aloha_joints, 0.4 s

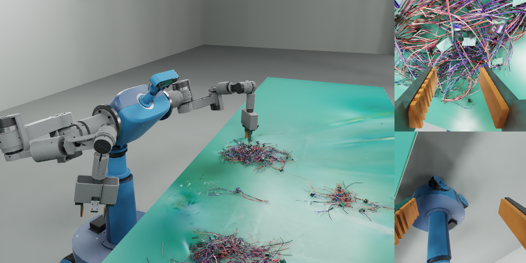R joints 59 14 -108 -73 -115 -100, 393 -489 145, -30 0 -95, -67 -72 20, 68. L joints -60 16 -97 -97 103 -72, 504 530 126, -1 -1 -100, 74 -67 0, 35. Base. Camera 1283 -1184 840, -51 79 -34, 84 55 0
[-1.043, 0.277, -1.697, -1.685, 1.800, -1.253, 0.52, 1.024, 0.239, -1.891, -1.268, -2.008, -1.742, 1.00, 0.000, 0.000, 0.000]

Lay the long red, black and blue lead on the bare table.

[-1.039, 0.288, -1.693, -1.670, 1.790, -1.307, 0.50, 1.024, 0.239, -1.891, -1.268, -2.008, -1.742, 1.00, 0.000, 0.000, 0.000]
